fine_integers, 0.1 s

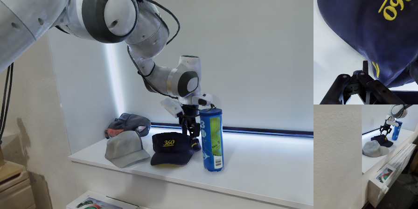R 753 46 69, 11 20 -97, 49 84 23, 67. Camera 21 -444 390, 74 65 -18, 64 -76 -11
75301,4605,6904,8033,29587,3384,6666

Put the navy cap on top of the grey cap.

76217,4539,6417,7918,29549,3327,6634
